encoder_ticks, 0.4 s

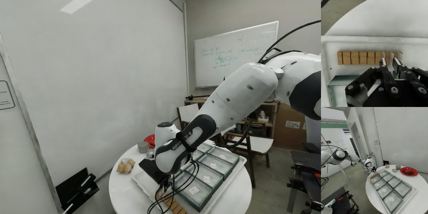R joints 29 68 -21 -77 35 146 98, 714 154 85, 10 4 -99, 96 -26 9, 21. Camera 400 572 628, 55 -80 -24, -83 -55 -9
2380,2823,1808,1173,2448,3706,3166,21

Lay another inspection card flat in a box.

2371,2864,1793,1231,2433,3653,3203,21
